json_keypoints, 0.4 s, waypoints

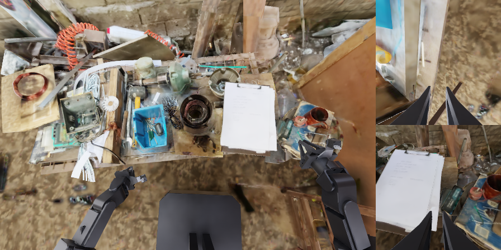R 488 -332 243, 80 14 -58, 13 -99 -6, 14. L 357 383 3, 56 -1 -83, -81 -23 -54, 21. Camera 374 99 885, 25 1 -97, 4 -100 0
{"right": {"points": [391.6, -349.1, 312.2, 485.9, -315.4, 243.8, 490.4, -349.2, 241.9]}, "left": {"points": [289.9, 383.7, 102.7, 340.4, 377.8, -7.9, 373.7, 387.3, 14.5]}}

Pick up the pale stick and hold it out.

{"right": {"points": [363.5, -311.9, 305.0, 455.4, -258.3, 246.9, 467.0, -289.8, 245.9]}, "left": {"points": [330.5, 373.4, 120.2, 361.9, 365.9, 2.7, 398.3, 380.8, 19.2]}}
